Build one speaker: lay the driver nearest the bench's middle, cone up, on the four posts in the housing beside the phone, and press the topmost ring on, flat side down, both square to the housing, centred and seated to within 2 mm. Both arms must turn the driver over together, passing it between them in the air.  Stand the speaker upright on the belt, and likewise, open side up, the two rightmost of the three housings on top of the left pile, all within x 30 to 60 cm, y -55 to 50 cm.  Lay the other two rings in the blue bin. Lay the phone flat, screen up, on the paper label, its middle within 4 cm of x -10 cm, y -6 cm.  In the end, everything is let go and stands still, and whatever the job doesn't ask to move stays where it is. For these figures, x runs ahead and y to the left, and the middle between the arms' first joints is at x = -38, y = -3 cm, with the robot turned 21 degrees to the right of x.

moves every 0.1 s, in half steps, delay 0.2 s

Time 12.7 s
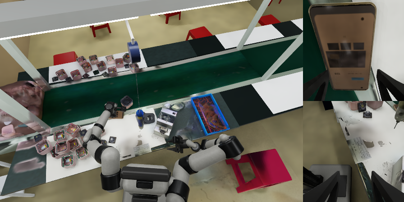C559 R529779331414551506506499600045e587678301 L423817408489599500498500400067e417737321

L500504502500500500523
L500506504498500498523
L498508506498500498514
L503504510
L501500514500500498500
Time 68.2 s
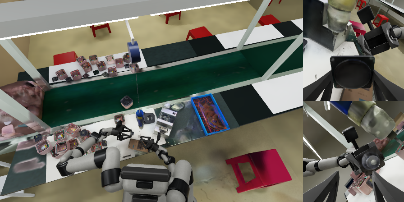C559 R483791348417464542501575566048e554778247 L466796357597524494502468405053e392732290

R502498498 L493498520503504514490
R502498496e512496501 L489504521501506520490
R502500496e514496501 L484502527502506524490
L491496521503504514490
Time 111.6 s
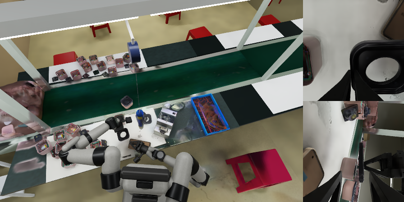C559 R465805342411518542481402502039e574764280 L445805370517599500532494406005e396723303

R509510491 L496492524498500502495
R508506495 L493494520
R508504497 L495494520500502502495
R510504497 L493496520498502504495
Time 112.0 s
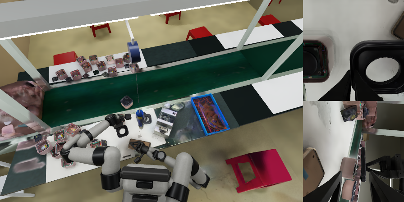C559 R466804341411517541482402502039e575765278 L444803375516599501532495405005e398723305

R512504495e503504482 L492496525
R512502495e501506480 L496494526500500502495
R507506491 L494494526500500504495
R507510491 L494492526
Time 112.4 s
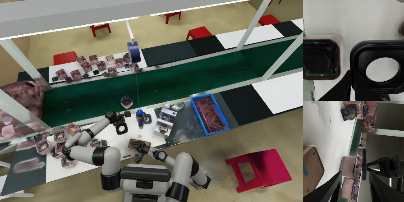C559 R467803341411517542482402501039e575765277 L443801380514599501531496405005e399722308

R508508495 L495494520
R508504495 L493496518498502504495
R510502495 L491496523
R510504495e501504484 L494496526500502504495
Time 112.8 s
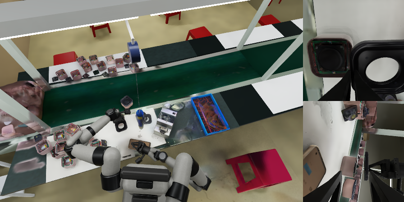C559 R468804340411518542482402502039e576765275 L441800385512599501531497405005e401722310

R510504495e499506482 L494496526500500504495
R508506493 L494496526498500506495
R507506491 L494496524
R510506495 L495496520498502504495
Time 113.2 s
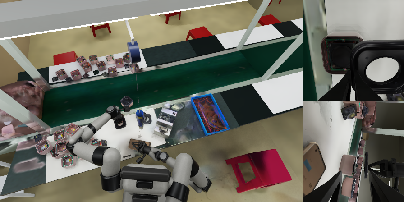C559 R469803340411517542482402502039e576765273 L439799391508600501531499405005e404722314

R510504495 L495498518
R508504495 L495500516498502504495
R508504497e499506484 L495502516
R510504497e497506482 L495502514498500504495
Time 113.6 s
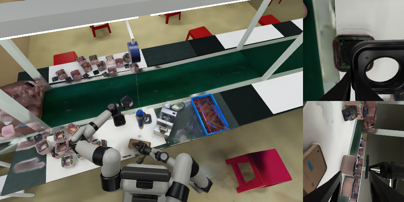C559 R470803339411518541481402502039e577765272 L437798395506600501531499405005e406722316

R508506493 L495502514
R505508492 L497500512498500504495
R506506496 L497502510
R506504498 L499500510
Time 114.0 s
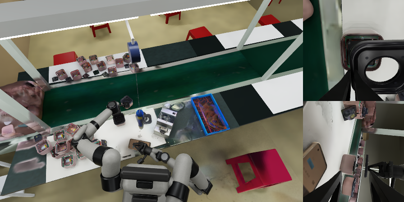C559 R471803339411517542482402502039e577765270 L436798399503600501531500405005e408722318

R506504498 L497502508498502502495
R506506498e497506486 L496500506
R506506496e497506484 L498502506498500502495
R506506494 L498508504
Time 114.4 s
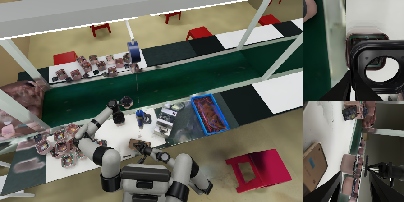C559 R472803339411517541482402502039e577765270 L435798401502600501531500405005e410723320

R506504494 L498510504498500504495
R506504494 L498508504
R508506495 L498508504
R508504495 L496508504
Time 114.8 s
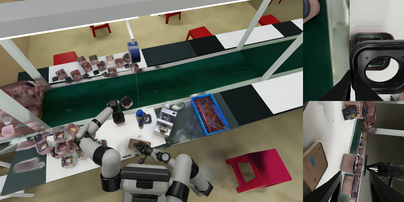C559 R472803338411518542481402502039e577765268 L435799402500600501531501405005e411723321

R508504495e497504484 L496508504498500502495
R508502495e497506482 L498508504
R504506494 L498508506
R502506494 L498504504
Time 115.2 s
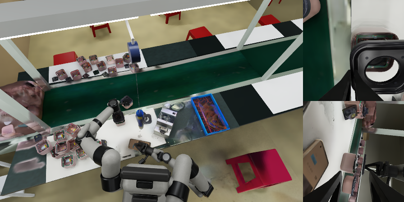C559 R474803338411517542481402502039e578765267 L434800403499600500531500405005e412724322

R504506498
R504506498
R502506498
R502506498
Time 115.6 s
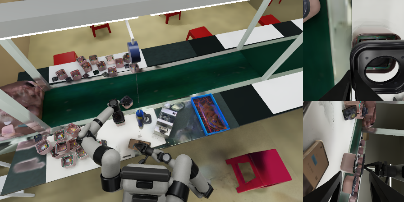C559 R474803338411517542482402502039e577766266 L434801404499600500530500405005e413724322

R502504498
R502504498
hold
hold
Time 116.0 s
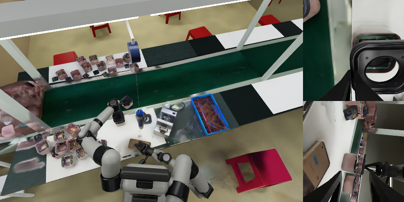C559 R474803338411518541481402502039e577766266 L434801404499600500530500405005e413724322

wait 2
L502504500500502502495
L504508502
L504510502
L504512500500502500495
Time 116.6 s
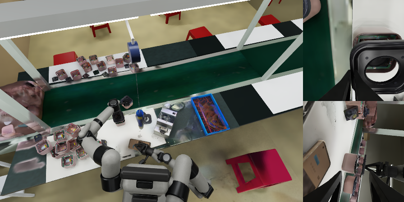C559 R474803337411518541481402502039e577766266 L434801404498600500530500405005e414724323

L504514498
L502516498
L502516498
L502516496
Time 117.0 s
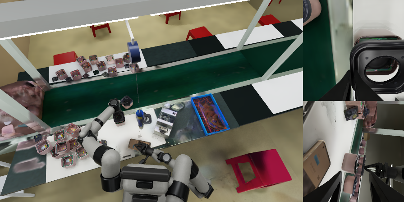C559 R474803337411518541481402502039e577766266 L435802405498600500529500404005e414725323

L500518498
L500514500
L500510498
L500506500
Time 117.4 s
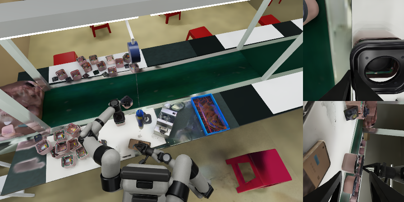C559 R474803337411518541481402502039e577766266 L435804404499600499529499404005e415726323

L500504500
L500504500
L500504500
L500504498
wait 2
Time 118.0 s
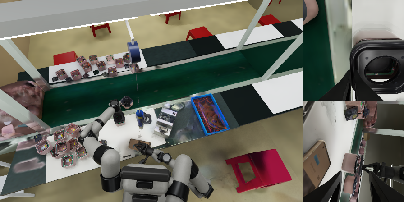C559 R474803337411518541481402502039e577766266 L435804404498600499529500404005e415726323

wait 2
L500504500
L500508500
L498512500
L498512500
L498510500
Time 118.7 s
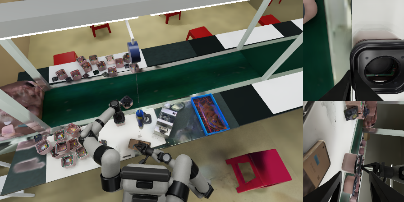C559 R474803337411518541481402502039e577766266 L435805404498600500529500404005e415727323

L498510500
L498510502
L498510502
L500510500
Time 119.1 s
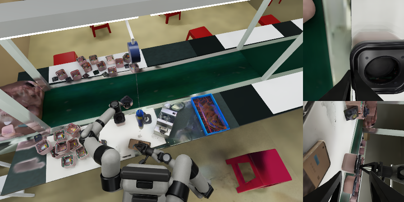C559 R474803337411518541481402502039e577766266 L435807404499600500529500404005e416728323

L498510500
L498508500
L498508498
L498506498
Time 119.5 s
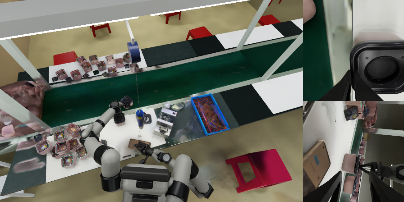C559 R474803337411518541481402502039e577766266 L435808405499600500529500404005e416728323

L498506498
L498504498
L498504498
hold
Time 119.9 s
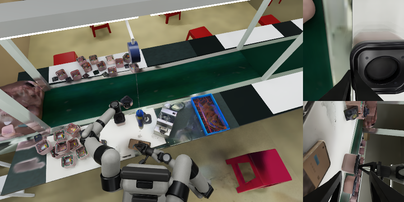C559 R474803337411518541481402502039e577766266 L435809405499600500529500404005e416728323

hold
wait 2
L500500500500502500514
L500500500500502500509
L500500500500500500507
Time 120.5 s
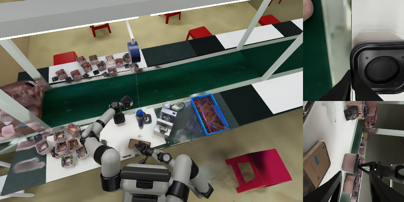C559 R474803337411518541481402502039e577766266 L435809404499600499529500404006e416729323

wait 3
L500488498
L500476498
L504472498
L505482488500500500540
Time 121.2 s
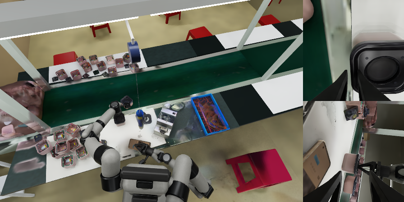C559 R474803337411518541481402502039e577766266 L435809405499600500528500404014e416728323

L512494473498500500540
L516502465498500500535
L510502475498500498515
L506506474500500498506
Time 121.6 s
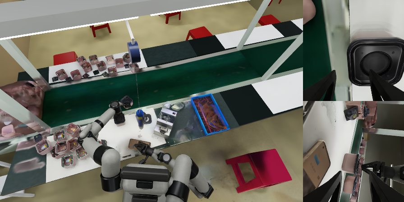C559 R474803337411518541481402502039e577766266 L436805403498600501528501404051e414726322

L508510469
L512512463
L508510473
L503514484
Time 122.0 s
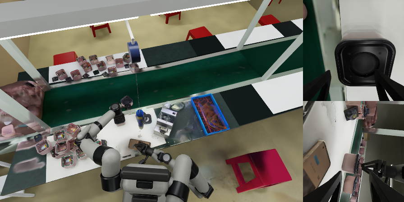C559 R474803337411518541481402502039e577766266 L438805397499600502528502404061e411726320

L503520490
L505522492
L504520494
L504516496
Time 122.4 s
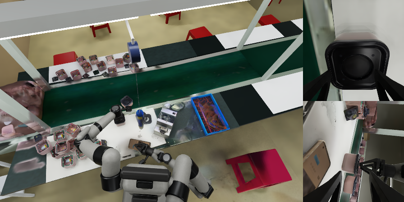C559 R474803337411518541481402502039e577766266 L438808396499600501528502404061e410727319

L504512496
L506512496
L504512494
L504508496
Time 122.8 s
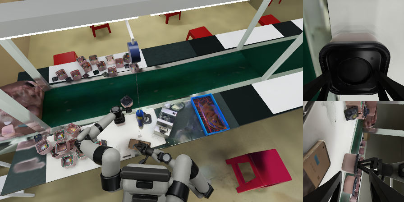C559 R474803337411518541481402502039e577766266 L438810395498600501529501404061e410728318

L504508494
L504496496
L504484498
L506484500
L502480500498502498528
L496474498498502494528
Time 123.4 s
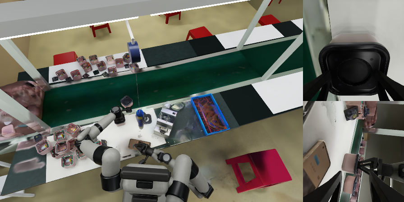C559 R474803337411518541481402502039e577766266 L438809395499600501528502404061e410728318

L494468498497502492517
L498478498498500494500
L490484503499500486500
L486490501498502476500
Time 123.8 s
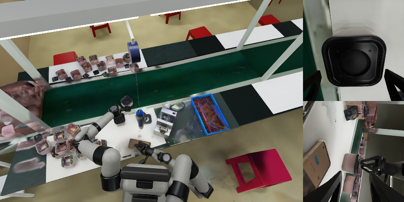C559 R474803337411518541481402502039e577766266 L437806395500600500528500404088e408725317

L474494500497502480500
L473510490497502480500
L475512490496500474500
L472510494498500474500
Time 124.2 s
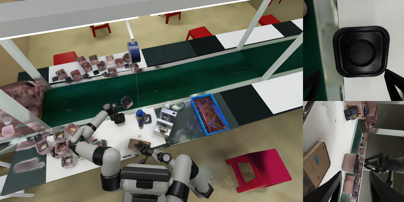C559 R474803337411518541481402502039e577766266 L434803397515599500526496403088e404724314

L474508494499498486500
L481510491501500482500
L484508493502502474500
L475510492502500474500
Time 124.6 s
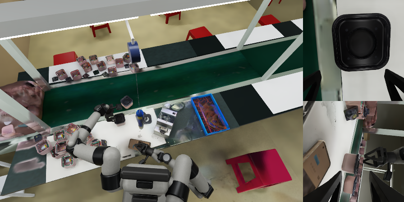C559 R474803337411518541481402502039e577766266 L429804396530595500524493403088e402726311

L469518486504496476500
L481518487508498471500
L483518487506498476500
L485518485507496480500
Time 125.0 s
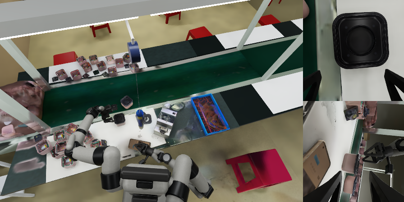C559 R474803337411518541481402502039e577766266 L426805395545589504523493403088e400728308

L493514488509496477500
L493516488509496477500
L491514491505498486500
L499512492505498488500
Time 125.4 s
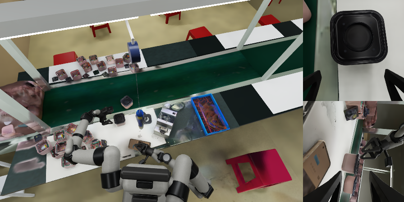C559 R474803337411518541481402502039e577766266 L423808393560579511524495403088e398732304

L504508496507498485500
L504510496507496485500
L505516492505496488500
L508510495507498487500
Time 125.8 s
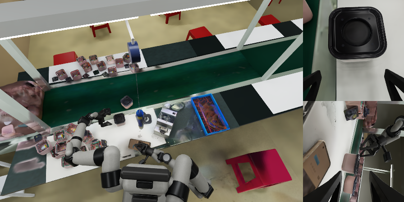C559 R474803337411518541481402502039e577766266 L422810392565575514525496403088e398735302

L506506500505498492500
L506506500504498494500
L512504501504498494500
L510506501504498494500
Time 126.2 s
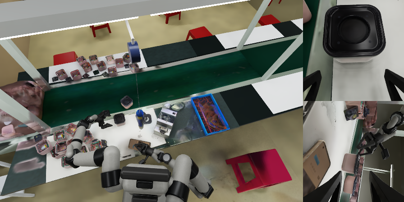C559 R474803337411518541481402502039e577766266 L423813391569570517526498403088e399738301

L508506501502498494500
L508506503502498494500
L508504501504500494500
L510504501504500496500
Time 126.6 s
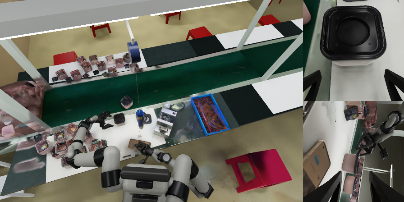C559 R474803337411518541481402502039e577766266 L424814391571568519527498404088e399740300

L510508499502500496500
L508506501
L506502500
hold
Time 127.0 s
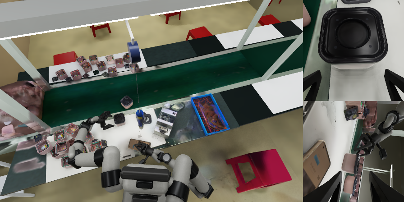C559 R474803337411518541481402502039e577766266 L426815391573566520527499404088e400741301

hold
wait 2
Le505528484
Le514554471
L508506493e526566470
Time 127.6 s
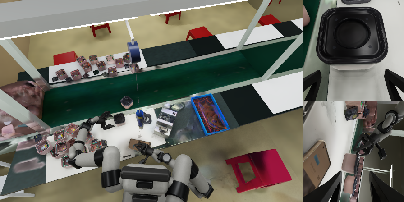C559 R474803337411518541481402502039e577766266 L426815392573565521528500404088e401743300

L511518487e534570472
L505514488e542572475
L498502494e541560477
L494502494
